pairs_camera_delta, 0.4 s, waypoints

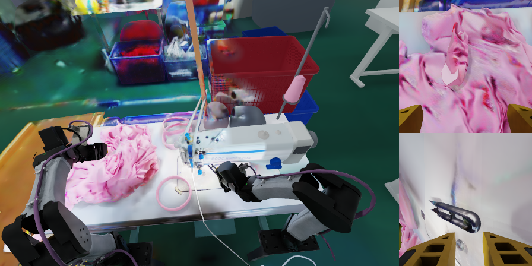R 94 186 845, -31 -7 95, 33 93 17, 19. L -433 64 757, 1 -9 100, 100 -5 -1, 68. Camera 907, -3 -62 -78

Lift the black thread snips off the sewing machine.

R: position x=-6 y=+2 z=+15 rotation rx=-2.9 ry=+0.3 rz=-3.4 grip=+1 | L: position x=+0 y=+0 z=+0 rotation rx=+0.1 ry=+0.1 rz=+0.0 grip=+1
